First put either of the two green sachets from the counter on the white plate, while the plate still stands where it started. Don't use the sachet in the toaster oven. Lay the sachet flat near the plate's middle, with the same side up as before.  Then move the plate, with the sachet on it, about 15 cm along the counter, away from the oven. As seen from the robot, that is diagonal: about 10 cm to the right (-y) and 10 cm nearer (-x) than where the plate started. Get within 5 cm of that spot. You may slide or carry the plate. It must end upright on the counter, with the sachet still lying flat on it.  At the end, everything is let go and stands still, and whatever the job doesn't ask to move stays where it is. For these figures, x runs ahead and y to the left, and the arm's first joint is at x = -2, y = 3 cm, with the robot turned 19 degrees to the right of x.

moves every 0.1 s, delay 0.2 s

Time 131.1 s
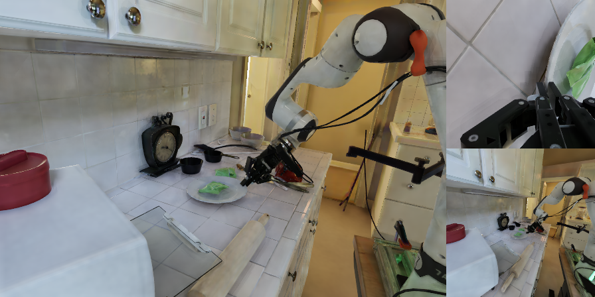C518 R525608473433570475434429478008e593481405

R504504507
R504504507
R503503505
R502502504
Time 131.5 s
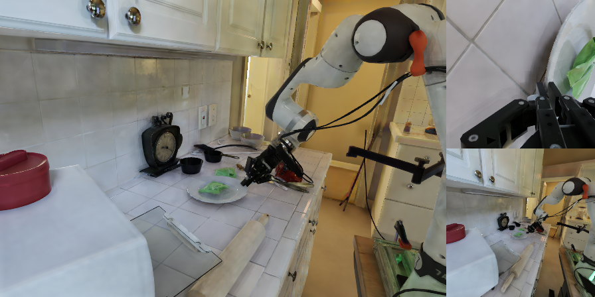C518 R525608474433570475434429477008e593482406

R500501502
hold
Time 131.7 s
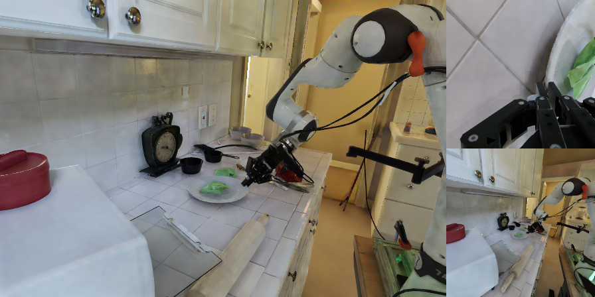C518 R526609475433570475434429477008e593482406

hold
hold
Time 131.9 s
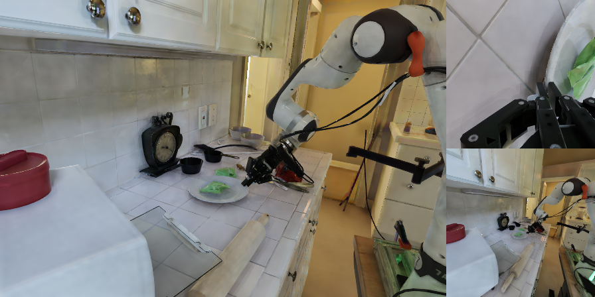C518 R526609475433570475433429477008e593482406

R499501501501501500516
R499500500501501500516
R499500500501501500516
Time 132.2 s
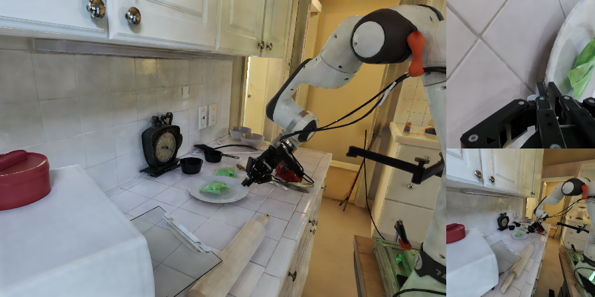C518 R526609475433570475433429477008e593482406

R497497497500500501507
R496496496
